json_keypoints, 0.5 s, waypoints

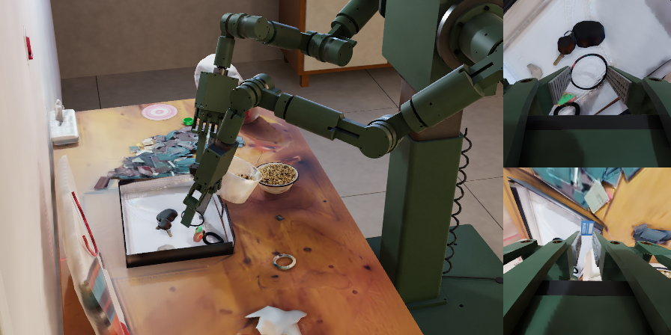R 587 -47 81, 29 38 -88, -88 -26 -40, 18. L 646 129 29, 32 -14 -94, -63 -77 -10, 58. Camera 867 1697 1106, -19 -84 -51, -97 23 0
{"right": {"points": [552.7, -92.3, 186.8, 603.9, -42.2, 88.6, 570.6, -51.9, 73.6]}, "left": {"points": [606.8, 146.3, 140.7, 621.3, 99.2, 24.5, 670.4, 159.3, 32.5]}}

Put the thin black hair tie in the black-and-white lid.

{"right": {"points": [603.6, -51.4, 156.8, 666.9, -6.9, 63.7, 637.8, -4.6, 50.5]}, "left": {"points": [606.9, 146.2, 141.0, 624.8, 103.4, 25.4, 667.1, 155.0, 32.3]}}
